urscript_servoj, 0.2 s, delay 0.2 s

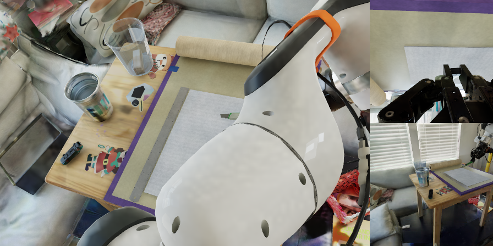R joints -18 19 -19 -92 41 88 -123, 561 -193 91, 9 64 -76, -98 17 3, 18. Camera 151 -179 724, 51 26 -82, 13 -97 -22
servoj([-0.3099, 0.3316, -0.3363, -1.6086, 0.7082, 1.5396, -2.1409])
rq_move(203)

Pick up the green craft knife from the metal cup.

servoj([-0.4683, 0.5592, -0.3160, -1.3484, 0.7452, 1.2664, -2.3597])
rq_move(255)
